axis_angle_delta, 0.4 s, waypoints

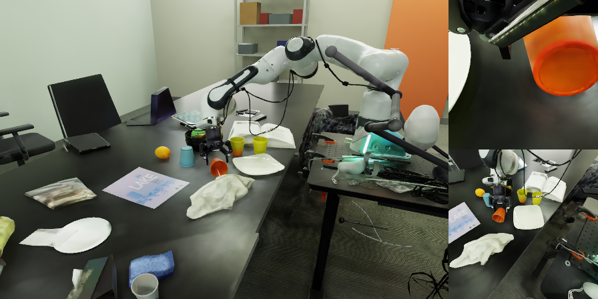R 612 160 37, -37 52 -77, 83 56 -2, 85. Camera 98 1264 614, 37 -85 -38, -92 -39 -1

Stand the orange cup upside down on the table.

position: -0.4 0.9 -1.3; rotation: -0.17 -0.97 -0.14 1.2; gripper: 8.4
